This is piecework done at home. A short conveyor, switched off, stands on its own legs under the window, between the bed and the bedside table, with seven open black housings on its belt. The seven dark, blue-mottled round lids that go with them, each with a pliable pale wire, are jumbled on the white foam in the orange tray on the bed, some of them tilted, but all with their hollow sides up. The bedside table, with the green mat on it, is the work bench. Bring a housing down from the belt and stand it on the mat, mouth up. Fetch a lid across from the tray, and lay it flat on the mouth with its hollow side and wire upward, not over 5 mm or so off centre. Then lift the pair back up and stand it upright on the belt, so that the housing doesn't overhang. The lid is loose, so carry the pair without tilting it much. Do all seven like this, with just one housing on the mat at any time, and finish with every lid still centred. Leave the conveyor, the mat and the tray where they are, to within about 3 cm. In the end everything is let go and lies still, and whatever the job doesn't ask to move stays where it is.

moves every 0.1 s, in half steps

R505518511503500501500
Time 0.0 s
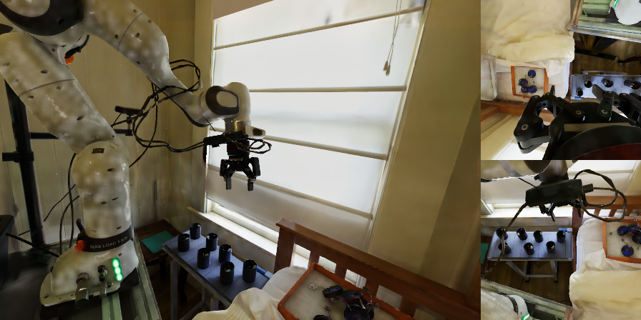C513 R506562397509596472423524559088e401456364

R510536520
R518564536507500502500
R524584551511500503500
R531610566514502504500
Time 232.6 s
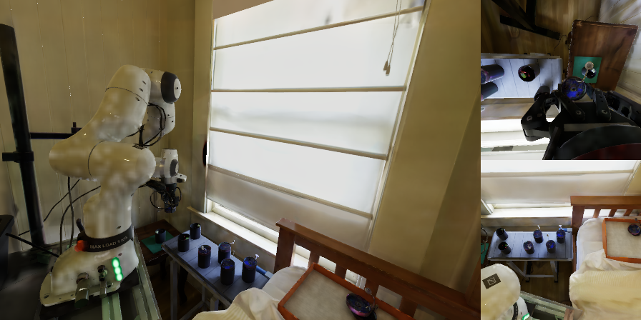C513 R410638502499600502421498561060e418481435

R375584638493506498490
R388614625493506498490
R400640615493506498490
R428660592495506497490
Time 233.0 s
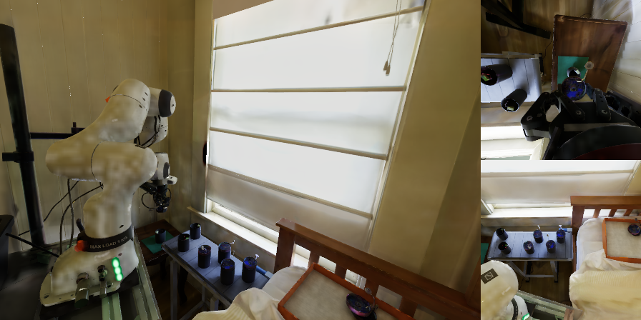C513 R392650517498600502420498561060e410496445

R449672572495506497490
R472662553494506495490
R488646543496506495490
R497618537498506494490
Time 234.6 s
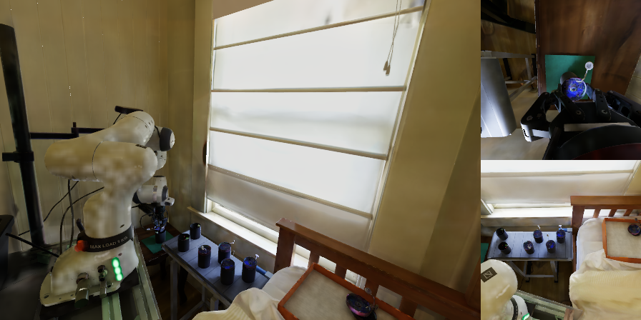C513 R386685524498600500421498562060e405530456

R505520511501504496490
R505520511499504496490
R505518509
R504514507
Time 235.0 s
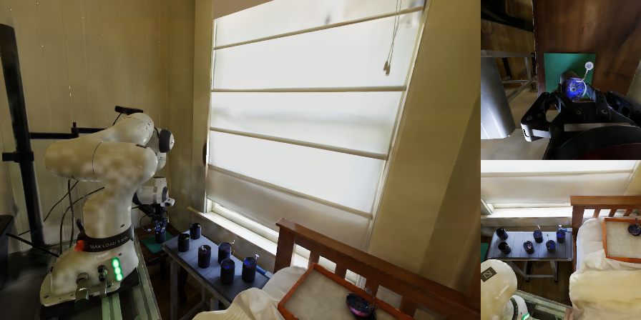C513 R387687525499600500422499563060e405532456

R503508503
hold
hold
R501494497
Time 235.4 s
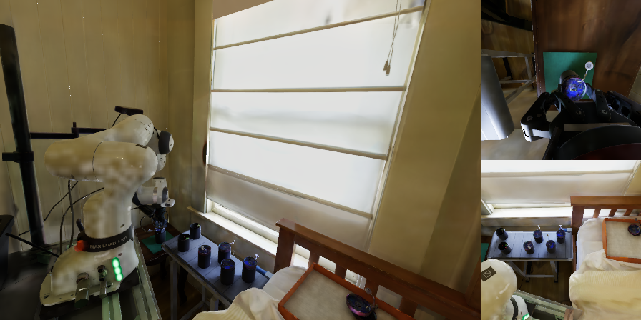C513 R387688526500600500422500563060e404534456

R501496497
R501496496
R501496496
R501496496
R501496496
R501496496
R501496496
R501496496
R501496496
R501496496
R501496496
R501496497
R499496498
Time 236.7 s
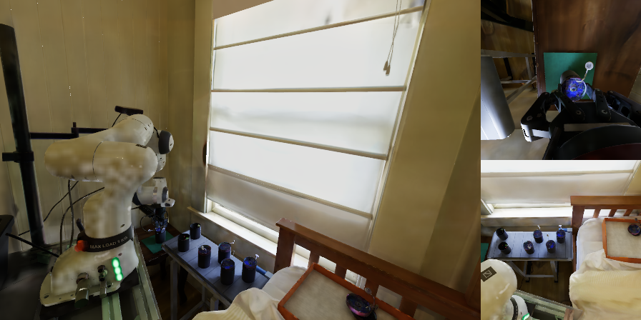C513 R387688526500600499422500563060e404533456

hold
hold
hold
hold
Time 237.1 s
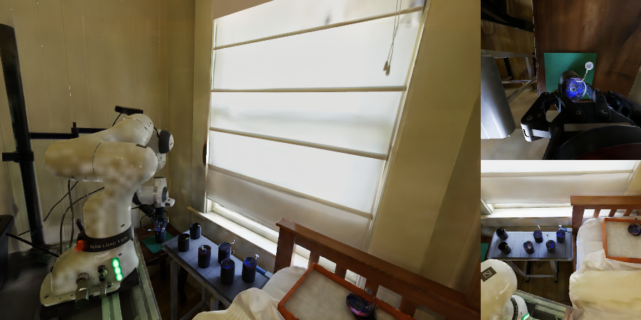C513 R387687526500600499422500563060e404533456

hold
R500502500500500500525
R500502500500500500525
R500502500502500499525
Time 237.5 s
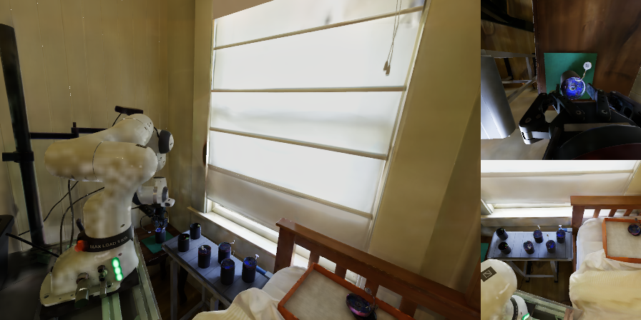C513 R387687525500600499422500563072e404533456

R501500502502500499518
R501500502502500499509
hold
hold
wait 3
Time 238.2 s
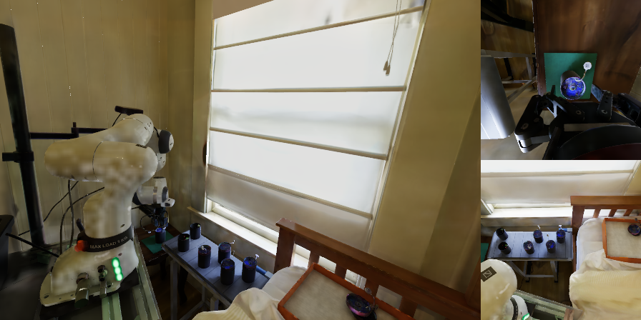C513 R387687525500600499422500563085e404533456

hold
hold
hold
hold
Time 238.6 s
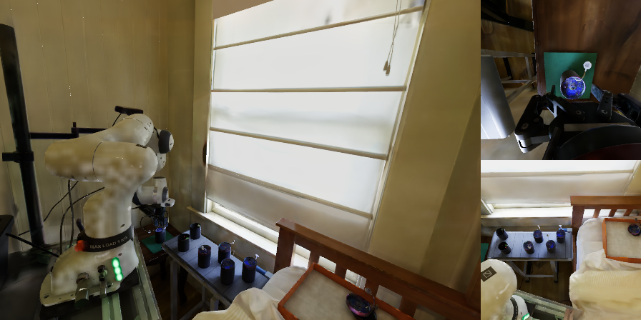C513 R387688526500600500422500563085e404533456

R498514501
R498528501
R498538501
R499550503
R498550507
R496546514
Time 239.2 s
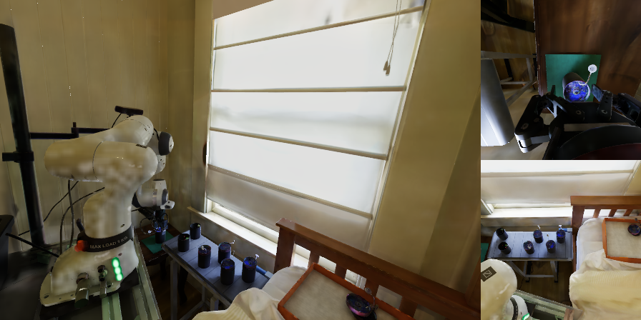C513 R387691523500600499422501563085e404535456

R495536516
R495528518
R495522518
R495518518
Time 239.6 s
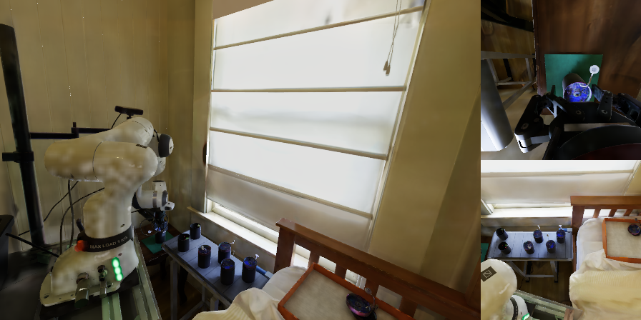C513 R387693524500600499422501563085e404537456

R495518518
R497518516
R498518513500500500460
R499514511500500500460
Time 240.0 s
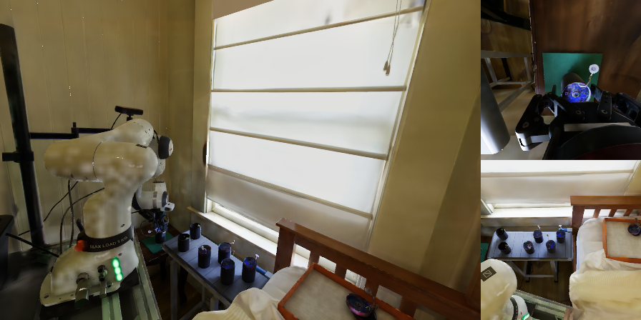C513 R387695525500600500422500563077e404539456

R499506509500500500460
R499500504500500500460
R500496500497500499460
R500496500497500499460
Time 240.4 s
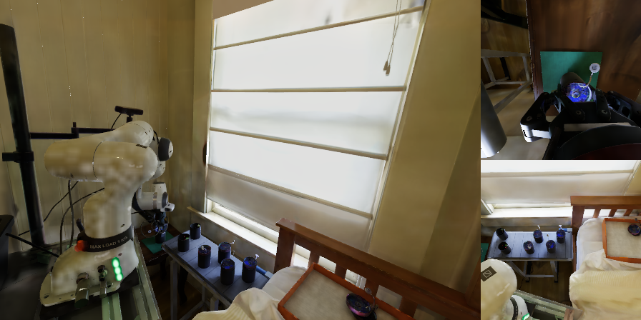C513 R387696526500600500422500563062e404541455

R501496497497500499460
R501496497498500501460
R501496497
R501496497
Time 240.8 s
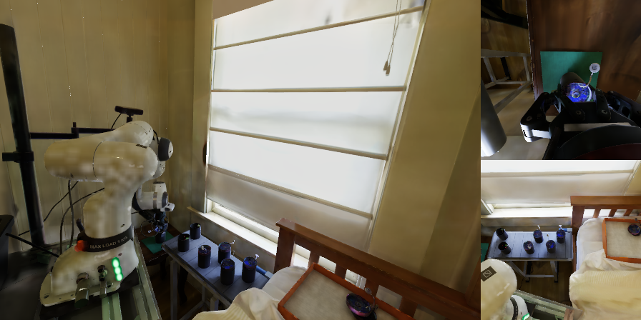C513 R387696526500600500422500563062e404541455

R501496497
R501496497
R501496497
R501496497
R501496497
R501496497
R501496497
R501496497
R499496498
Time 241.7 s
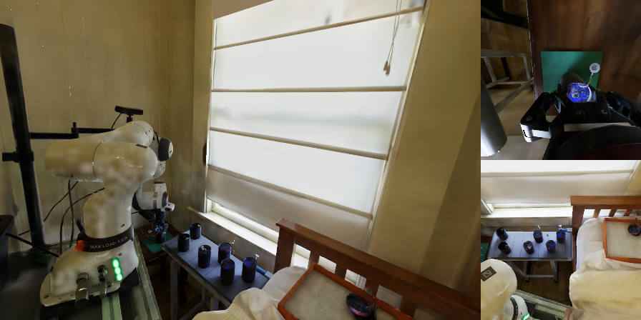C513 R387695526500600500422500563062e404541455

R497496497
R497496497
R495498497
R496498495
R496498495
R499500496
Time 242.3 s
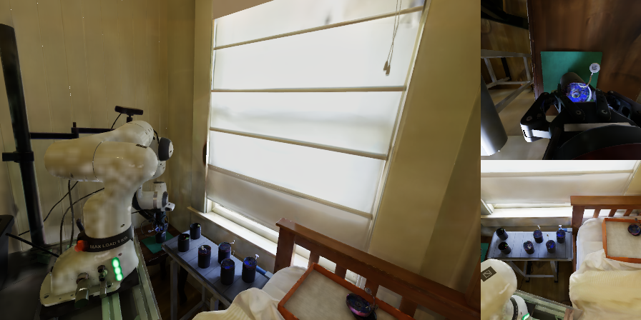C513 R387695526500600499422500563062e404541455

hold
hold
hold
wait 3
R498484501
